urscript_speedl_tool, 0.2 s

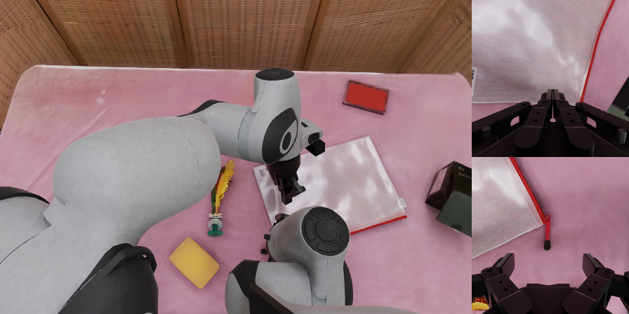R 83 800 88, -13 99 3, -20 0 -98, 85. L 124 791 213, 16 88 -45, 48 -47 -74, 1. Camera 874, 0 93 37, 100 0 0

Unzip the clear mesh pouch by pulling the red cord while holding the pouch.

speedl(in_tool([0.000, -0.002, 0.011, 0.01, -0.03, 0.05]), a=5) # right
rq_move(0) # right
speedl(in_tool([0.002, -0.011, 0.022, -0.03, 0.01, -0.06]), a=5) # left
rq_move(254) # left
